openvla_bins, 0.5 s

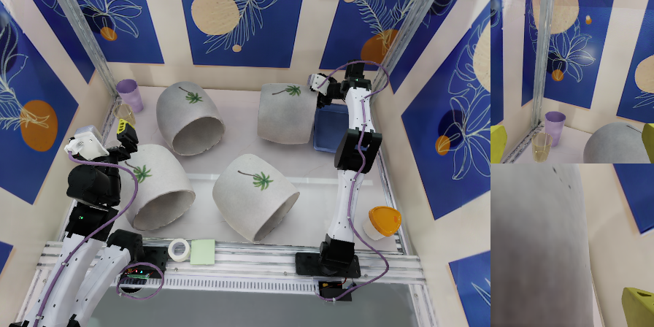R 254 -283 1072, -65 -19 73, 25 -97 -3, 64. L -362 -92 700, -22 -91 36, 97 -25 -4, 93. Camera 930, 1 -51 -86

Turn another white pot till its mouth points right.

154 134 108 124 127 127 176 128 128 128 128 128 128 255
